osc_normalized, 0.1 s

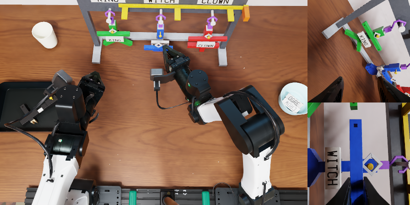R 466 6 144, 87 49 1, -1 -1 100, 13. L 328 225 205, 90 -7 -44, 34 -52 78, 40. Camera 10 43 892, 34 1 -94, 1 -100 0

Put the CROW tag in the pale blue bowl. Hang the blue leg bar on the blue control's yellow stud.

[0.014, 0.000, 0.006, 0.000, 0.000, 0.000, 1.00, 0.000, 0.000, 0.000, 0.000, 0.000, 0.000, 0.11]
